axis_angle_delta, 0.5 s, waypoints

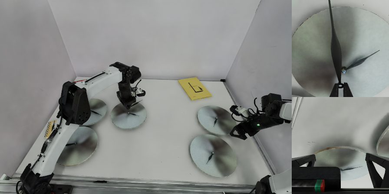R 305 -429 66, 32 24 -92, -59 81 1, 96. L 417 132 78, 4 -2 -100, -82 -57 -2, 8. Camera -148 9 691, 73 3 -69, 5 -100 1

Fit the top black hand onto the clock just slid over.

right position: 0.2 -0.4 -0.2; rotation: -0.87 -0.46 0.20 0.4
left position: -0.4 -0.3 -0.8; rotation: 0.50 0.78 -0.37 1.5; gripper: 0.0
